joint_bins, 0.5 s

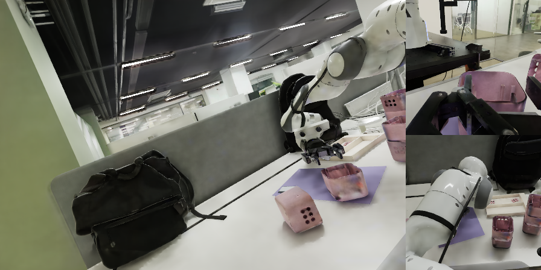R joints -18 77 10 -55 22 50 25, 451 28 111, -84 54 -4, 54 84 0, 64. Camera -83 600 399, 95 -30 -7, -31 -88 -36

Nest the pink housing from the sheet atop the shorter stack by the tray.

131 49 124 31 116 216 110 111
